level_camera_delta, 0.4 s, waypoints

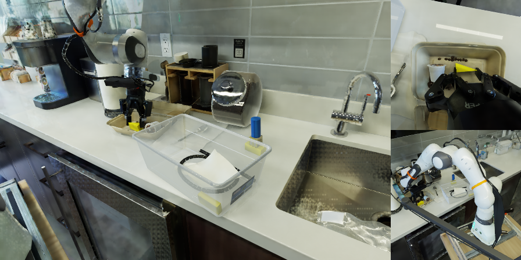R -257 393 845, -11 95 -28, -90 2 43, 60. Camera 419, -3 45 89, 100 6 0

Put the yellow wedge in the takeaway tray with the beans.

R498500508503503500460
